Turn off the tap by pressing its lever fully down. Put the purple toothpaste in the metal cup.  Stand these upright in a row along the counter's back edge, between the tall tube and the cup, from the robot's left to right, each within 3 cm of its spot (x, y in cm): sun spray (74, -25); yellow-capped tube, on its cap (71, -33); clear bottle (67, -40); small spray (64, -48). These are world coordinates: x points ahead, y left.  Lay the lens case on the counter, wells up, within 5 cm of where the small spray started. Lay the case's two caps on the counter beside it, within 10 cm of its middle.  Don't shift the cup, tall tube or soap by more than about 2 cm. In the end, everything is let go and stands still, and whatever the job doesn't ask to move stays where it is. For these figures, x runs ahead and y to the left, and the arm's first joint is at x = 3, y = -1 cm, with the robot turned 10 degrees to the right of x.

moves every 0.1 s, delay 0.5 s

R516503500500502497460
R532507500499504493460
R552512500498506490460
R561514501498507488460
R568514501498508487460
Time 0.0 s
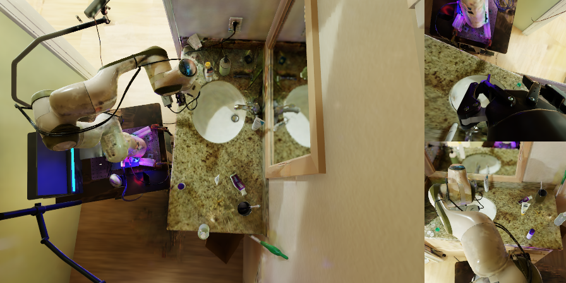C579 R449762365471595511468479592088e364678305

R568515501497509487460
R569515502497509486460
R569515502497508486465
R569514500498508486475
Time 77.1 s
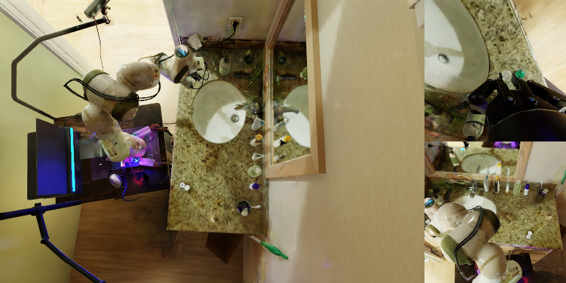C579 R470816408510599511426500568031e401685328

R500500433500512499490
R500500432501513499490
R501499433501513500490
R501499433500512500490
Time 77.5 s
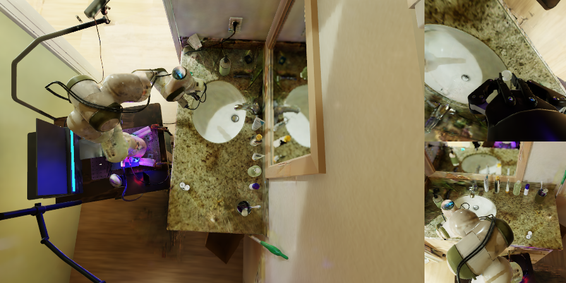C579 R470816379512599510441500581031e390680319

R501499433500512500490
R500500432500512499490
R500500432500512499490
R501500433500512499490
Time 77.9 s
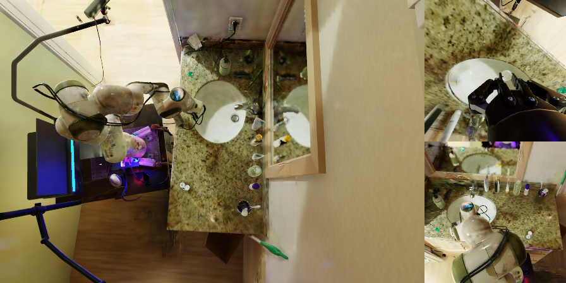C579 R471816351515599507458499591031e380678313

R502500432500512500490
R502500431500512500490
R501500432499512500490
R501500433499512500490
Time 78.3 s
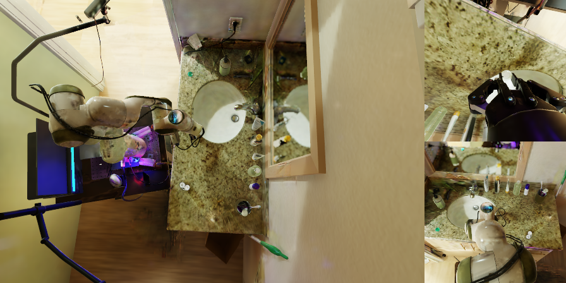C579 R471816322516599505477499597031e374677308

R502501432500512500490
R502501432500512500490
R502501437500512501490
R502501444500511501490
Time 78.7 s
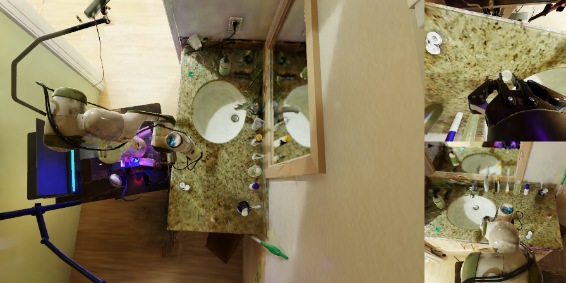C579 R471816293517598502496499600031e374677305

R502512463500506500490
R501523478500503500490
R502526494
R503520498
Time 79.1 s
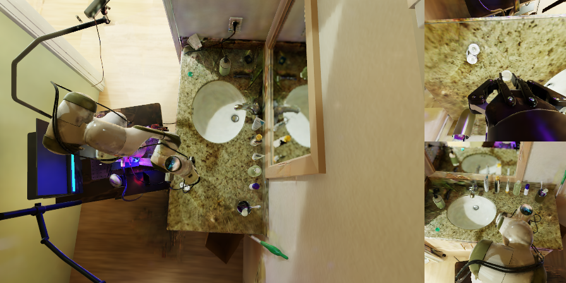C579 R471816265517599498515499599031e380678301

R502512500
R500510499
R501506499
R501502500
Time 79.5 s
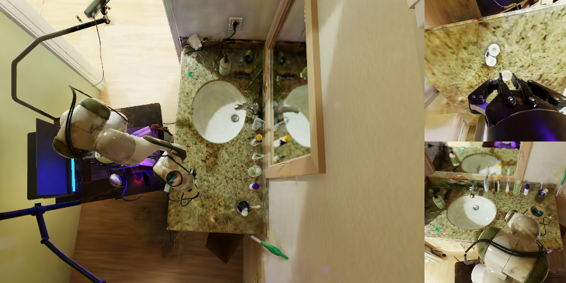C579 R472823254516599497522500597031e389679298

hold
hold
hold
R500500500500500500516
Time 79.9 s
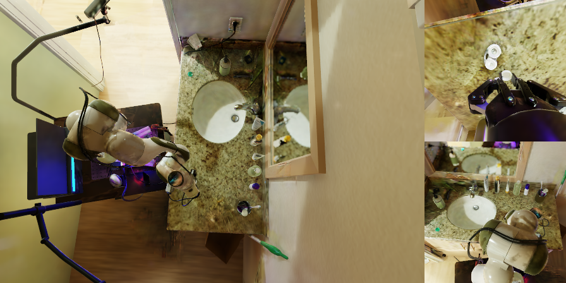C579 R472827254516599497522499597031e394681297

R500499500500500500516
R500499500500500500516
R500498500500500500508
R499489500
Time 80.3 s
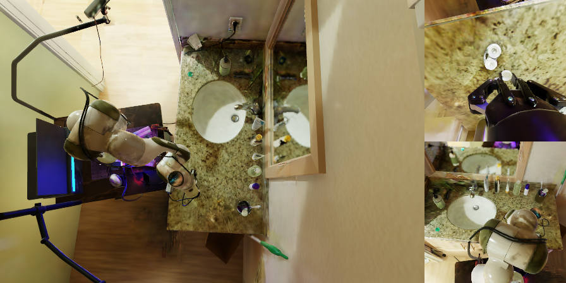C579 R472827254516599497522499598031e395681297

R499480500
R498476517500496500500
R496480534500492500500
R496489556500488500500
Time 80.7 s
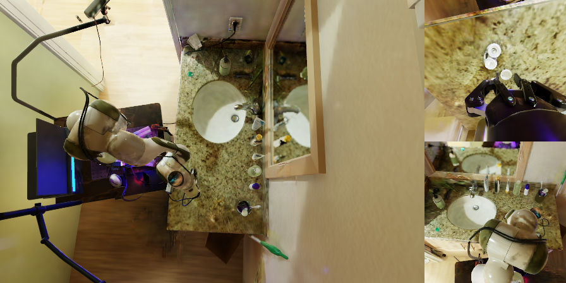C579 R472827254516599497522499598047e393680298

R495494565500485500500
R494496569500485500500
R495496568500485500500
R495495567500485500500
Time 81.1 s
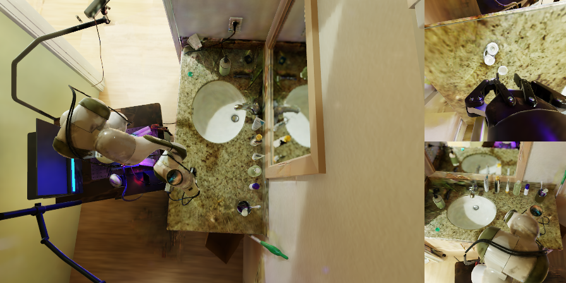C579 R472819261517599498516500599047e384679300

R495496568500485501500
R495495569500485500500
R496495568501485500500
R495496568501485500500
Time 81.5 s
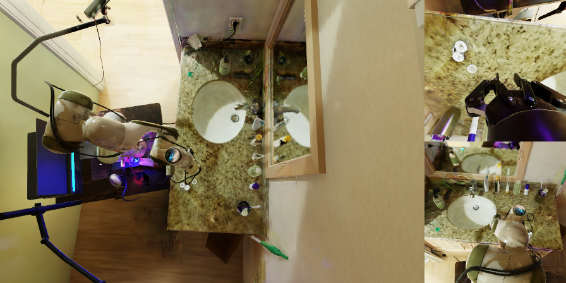C579 R470816289517599501492500600047e374677304

R495496568500485501500
R496496569500485501500
R497496569500485501500
R497497568500485501500
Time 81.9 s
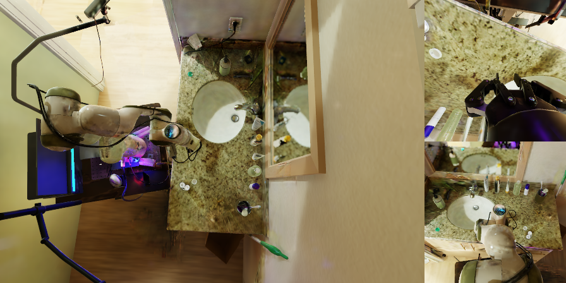C579 R468814318516599505469500595047e369677306

R497497568500485501500
R497496568500485501500
R497496569500485501500
R496496568500485500500
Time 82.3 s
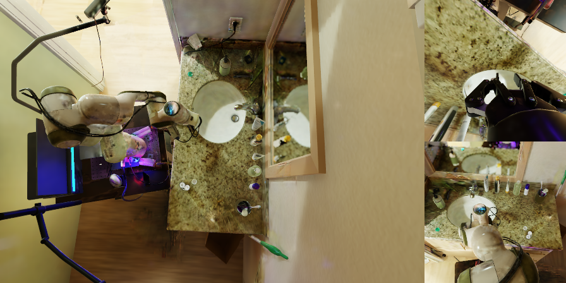C579 R466813347514599509447500585047e371677309

R497497568500485500500
R497497567500485501500
R498497568500485501500
R498496564499486501500
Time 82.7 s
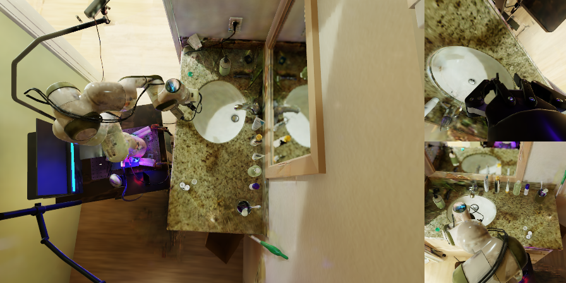C579 R463811376512599512429500570047e380678315

R498497560499487501500
R499497546499490500500
R500499534500493500500
R500500514500497500500
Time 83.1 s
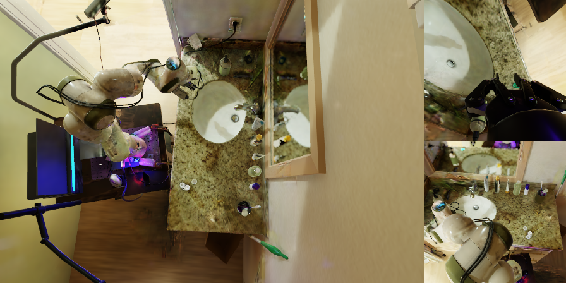C579 R461809405509599515415500552047e390681323

R501500504
R501500498
hold
hold
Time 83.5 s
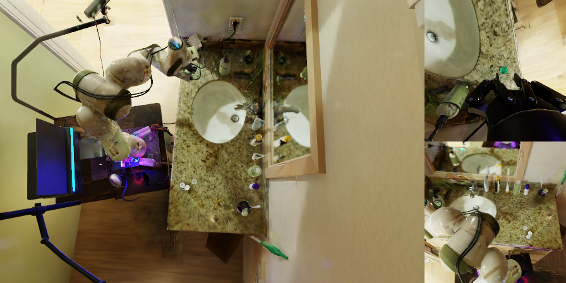C579 R460808425506599515408500538047e398685331

hold
R501516502
R502531504
R504541507
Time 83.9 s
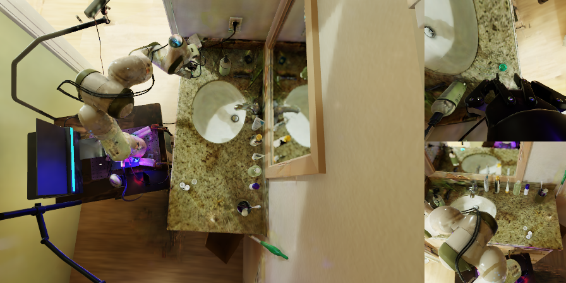C579 R460808426506599516407499538047e400686332

R505537507
R504522505
R502514504
R502510503
R502511503
R502508502
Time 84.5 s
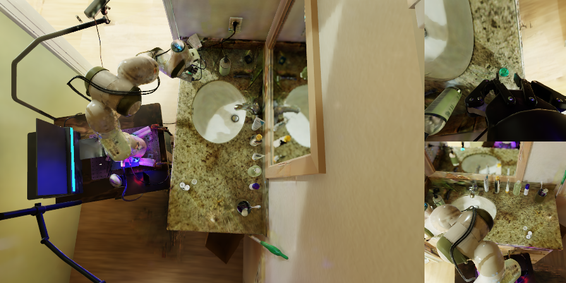C579 R461822428505599515407499537047e406690337

R502503501
hold
hold
hold
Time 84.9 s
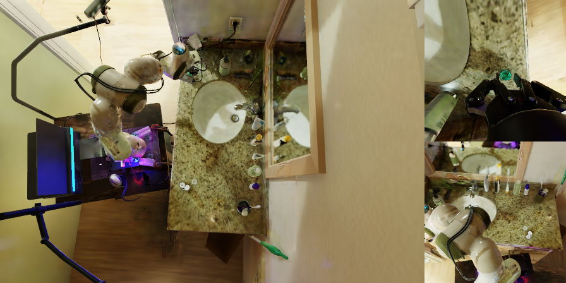C579 R461827429505599515407499537047e409693339

hold
R500499501500500500460
R500499501500500500460
R500499500500500500460
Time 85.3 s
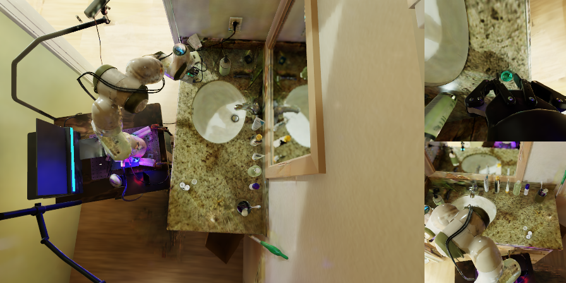C579 R462828429506599515407499537047e410693340

R500500499499500500467
R500500499499500500469
R500500500500500500469
R500500500500500500469
hold
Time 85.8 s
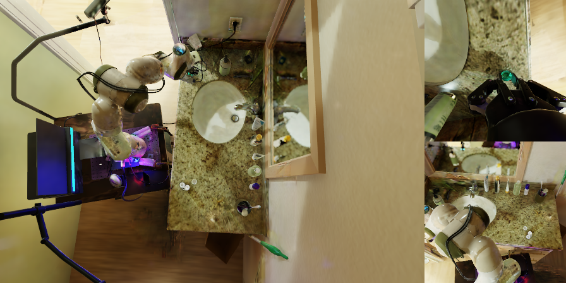C579 R462828429506599515407500537031e410693340

R500484500
R500468500
R499451487500503500490
R498449473500506501490
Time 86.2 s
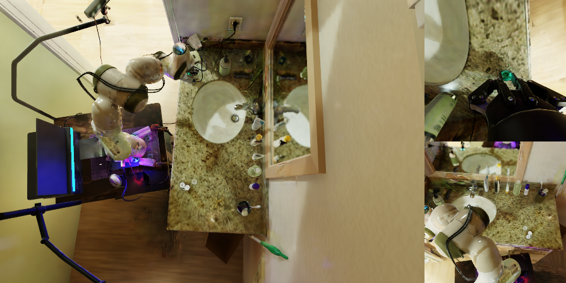C579 R462828429506599515407500537031e408692339

R499471449500510501490
R499492436500514501490
R499507429500515500490
R499504432501515499490
R499501433501516499490
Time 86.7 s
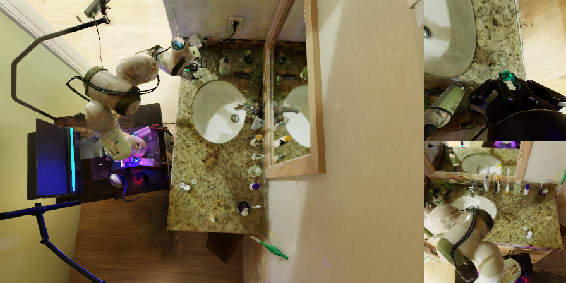C579 R462811424507599515409500542031e401687333

R500503432500516499490
R500504432500515499490
R500503433500515500490
R500503432501515500490
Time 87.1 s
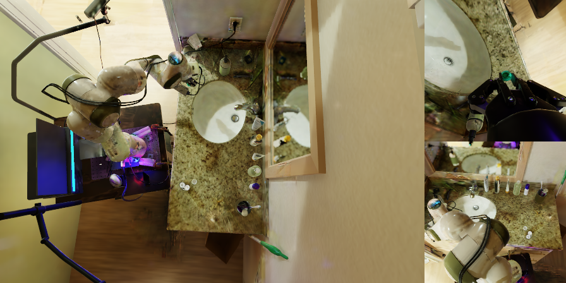C579 R462809396509599513421499561031e387680321

R501503431500515500490
R501503432500515499490
R500503432500515499490
R500503431500515499490
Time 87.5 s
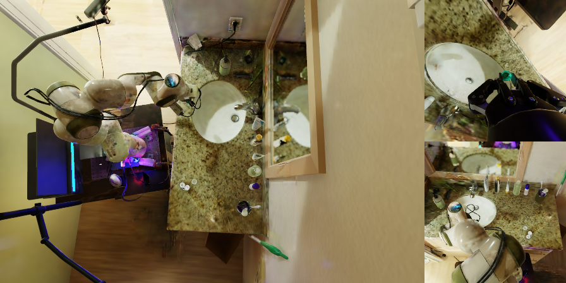C579 R463811367512599510438500579031e375678312

R501503431499515500490
R502503432499515500490
R501504432500515500490
R501504431500515500490
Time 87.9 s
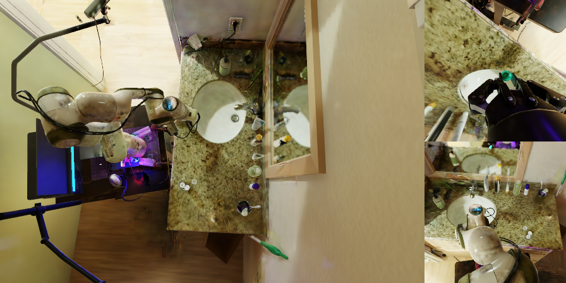C579 R463812338514599508459499591031e366678307

R501503431499515500490
R502504431499515500490
R502504431500515500490
R502504436500514500490
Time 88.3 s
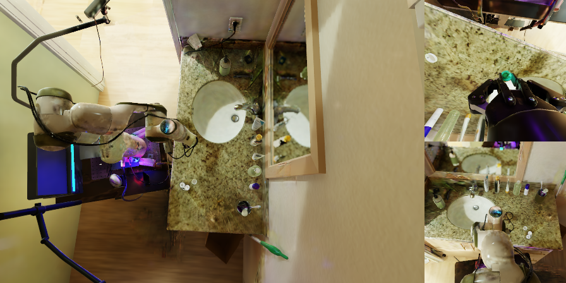C579 R463814309516599504482499598031e362678306

R503503441499512500490
R502513461499508500490
R501524477500505500490
R502526493
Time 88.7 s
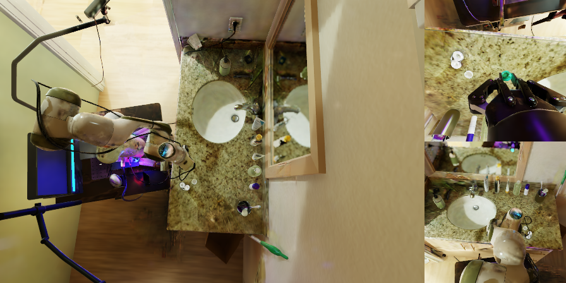C579 R463815280517599500506499600031e367678305

R503520498
R502512500
R501510500
R501506499
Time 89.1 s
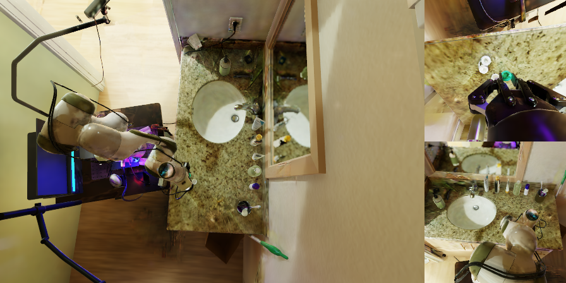C579 R463820262516599498519499598031e377678301

R501502500
hold
hold
hold
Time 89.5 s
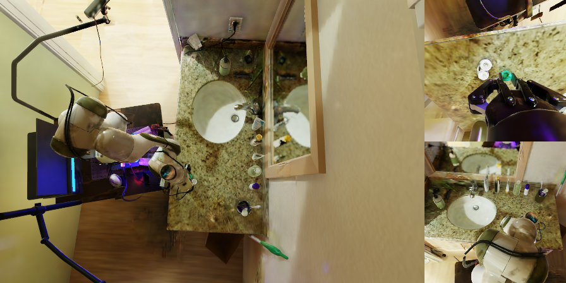C579 R464827262516599498520499598031e386679299

R500499500500499500514
R500499500500499500513
R500499500500500500513
R500499500500500500506
R501491500
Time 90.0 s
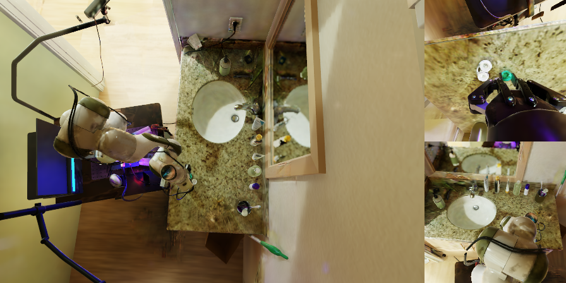C579 R464827262516599498520499598031e387679299

R502482500
R505465499
R506456499
R508447500
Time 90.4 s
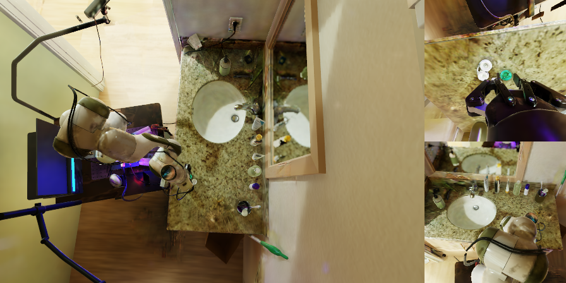C579 R464827262517599498519499598044e385679299

R507446500
R506456499
R504467499
R502487499
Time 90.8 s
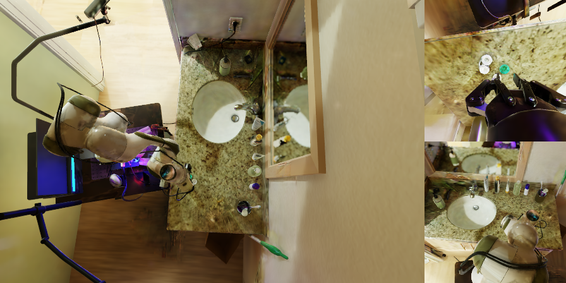C579 R466814262517598498519499598044e375678301

R501496500
R500502499
hold
hold
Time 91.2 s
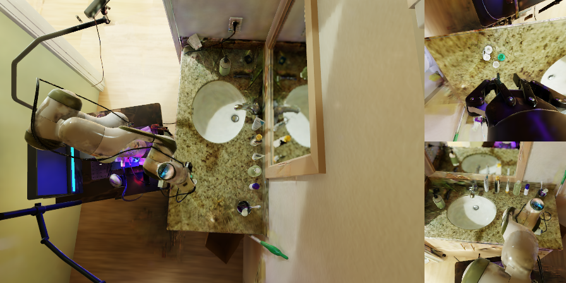C579 R469796261517599498519499598044e362678305

hold
hold
hold
hold
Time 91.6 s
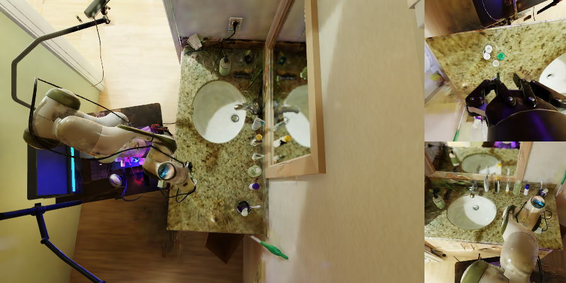C579 R469795262517599498519499598044e361678306

hold
hold
hold
hold
hold
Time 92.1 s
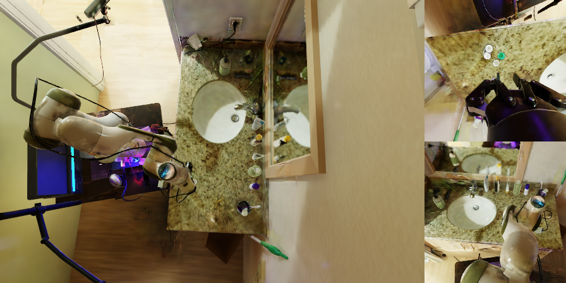C579 R469795261517599498519499598044e361678306

hold
hold
hold
hold
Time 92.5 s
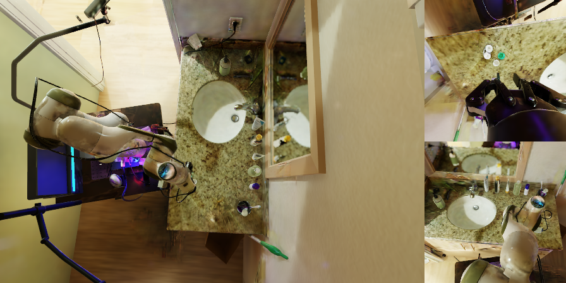C579 R469795261517599498519499598044e361678306

hold
hold
hold
hold
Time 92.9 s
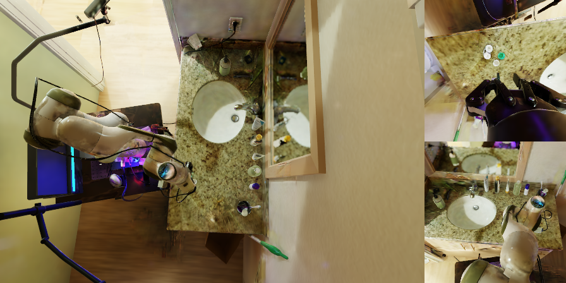C579 R469795261517599498519499598044e361678306

done
